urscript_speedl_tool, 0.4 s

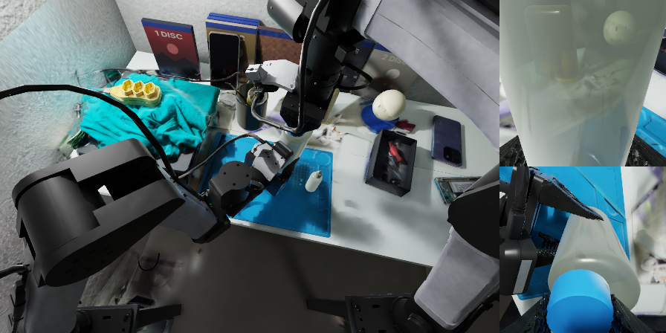R 100 360 283, -2 100 4, 41 -3 91, 37. L 96 485 292, 70 11 70, 70 7 -71, 53. Camera 549, 2 88 47, 100 -2 0

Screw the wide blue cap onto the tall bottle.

speedl(in_tool([0.000, -0.001, 0.005, 0.01, 0.00, 1.07]), a=5) # right
rq_move(185) # right
speedl(in_tool([0.000, 0.000, 0.000, 0.00, 0.00, 0.00]), a=5) # left
rq_move(220) # left
